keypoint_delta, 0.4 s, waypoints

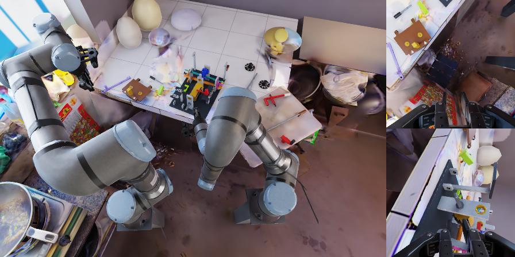R -9 986 632, -18 39 90, -16 -92 37, 23. L -467 718 592, 0 100 0, 30 0 -95, 28. Camera 1068, -2 89 47, 100 2 0

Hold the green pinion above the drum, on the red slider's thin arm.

R542498503497507495547508504 L500500500499500505501500496
